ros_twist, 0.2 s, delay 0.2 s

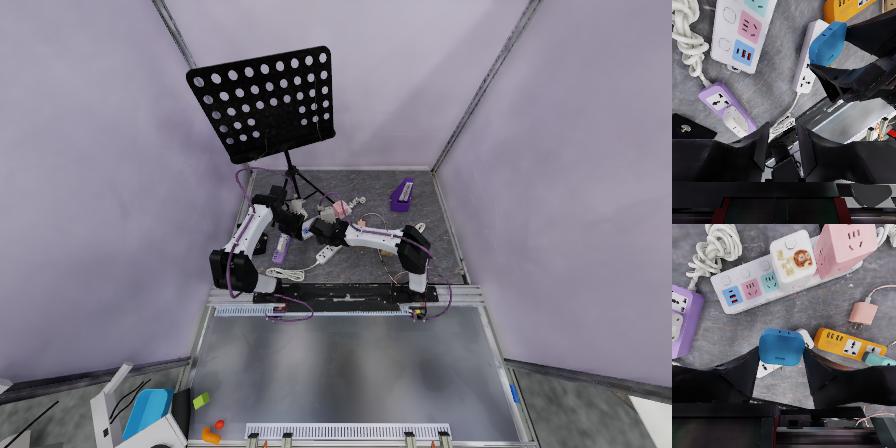R 247 73 107, 63 15 -76, 24 -97 1, 68. L 221 209 162, 7 -43 -90, -48 -81 35, 40. Camera -151 35 941, 48 0 -88, 0 -100 -1

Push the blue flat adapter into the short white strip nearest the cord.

right_twist: {linear: {x: -0.061, y: -0.018, z: 0.061}, angular: {x: 0.07, y: -0.49, z: 0.44}}
right_gripper: {position: 0.051}
left_twist: {linear: {x: -0.008, y: -0.086, z: 0.069}, angular: {x: -0.36, y: 0.09, z: -0.31}}
left_gripper: {position: 0.040}
